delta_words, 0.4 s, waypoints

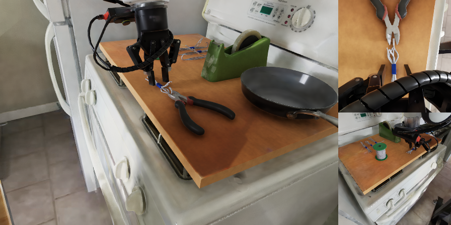R -14 250 519, 15 96 -24, -83 -1 -55, 36. Camera 336, 3 56 83, 100 -5 0

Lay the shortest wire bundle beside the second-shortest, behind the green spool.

R down 6 away 1 tipaway 1 ccw 1 close 11
